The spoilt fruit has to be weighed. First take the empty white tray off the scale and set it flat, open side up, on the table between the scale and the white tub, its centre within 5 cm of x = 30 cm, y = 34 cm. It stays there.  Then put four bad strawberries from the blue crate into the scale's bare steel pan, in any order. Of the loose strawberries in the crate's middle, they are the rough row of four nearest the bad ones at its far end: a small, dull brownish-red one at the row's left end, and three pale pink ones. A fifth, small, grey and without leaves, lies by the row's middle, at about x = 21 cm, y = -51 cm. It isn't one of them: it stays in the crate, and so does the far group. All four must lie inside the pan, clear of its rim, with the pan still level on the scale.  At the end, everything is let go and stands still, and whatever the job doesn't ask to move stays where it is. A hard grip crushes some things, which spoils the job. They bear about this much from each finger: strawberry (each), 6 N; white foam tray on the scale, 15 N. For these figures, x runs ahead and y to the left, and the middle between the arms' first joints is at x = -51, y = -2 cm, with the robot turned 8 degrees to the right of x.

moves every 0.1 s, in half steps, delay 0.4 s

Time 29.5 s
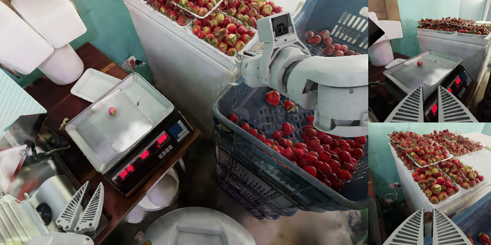C565 R523614351480564575596497528015e583591234 L429637271507542591600502492027e396573117

R364538502494492501500e422500531
R366540506494492501500e417496527
R370540511496494499500
R366548506494494501500
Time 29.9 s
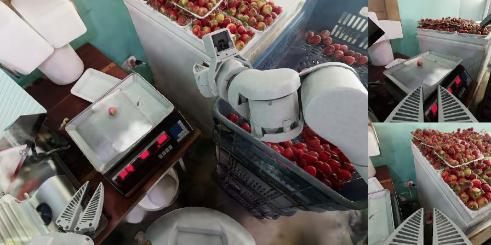C565 R496621350473564571593498537015e571595239 L429637271507542591600502492027e396573117

R367550505493494500500
R371554507493496500500
R376558506493496500500
R383562506492498497500e375468490
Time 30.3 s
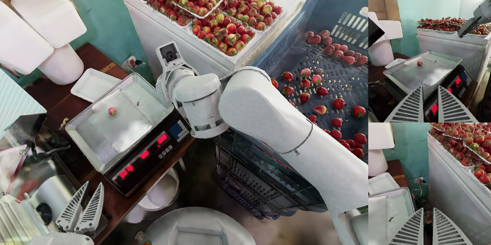C565 R470631350470568567591499542015e553594244 L429637271507542591600502492027e396573117

R408554506495500497500e387468484
R422552496496500499500
R453542501
R471534504500502500500
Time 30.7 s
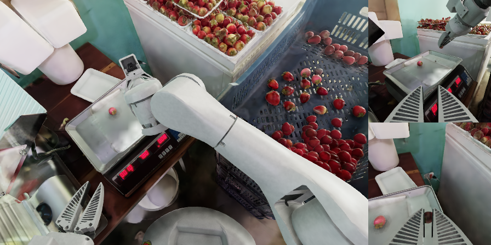C565 R447644352470572562590500544015e533590245 L429637271507542591600502492027e396573117

R485528504
R489520502
R495516504
R498514503
